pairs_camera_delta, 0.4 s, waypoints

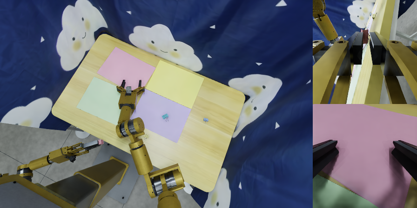R -143 -137 944, 1 -67 74, 100 1 0, 84. L -321 212 839, 95 -31 8, 11 55 83, 11. Camera 893, 1 -24 -97

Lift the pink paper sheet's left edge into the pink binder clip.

R: position x=+2 y=-4 z=-20 rotation rx=-0.6 ry=+0.4 rz=+0.6 grip=-42 | L: position x=+0 y=+0 z=+0 grip=-6
